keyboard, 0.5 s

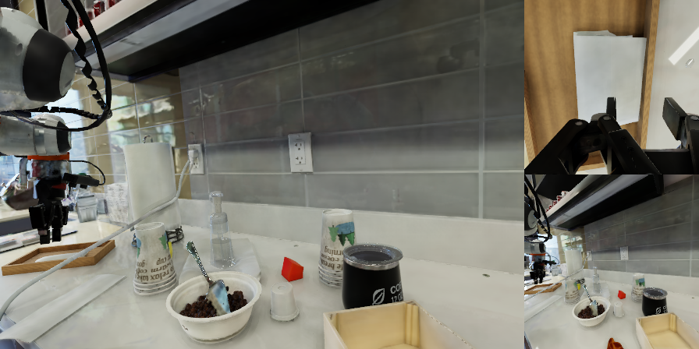R -606 213 768, 1 98 -18, 13 -18 -97, 49. Camera 281, -1 9 100, 100 7 0

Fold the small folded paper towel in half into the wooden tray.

> r40 w10 i6 j1 z39
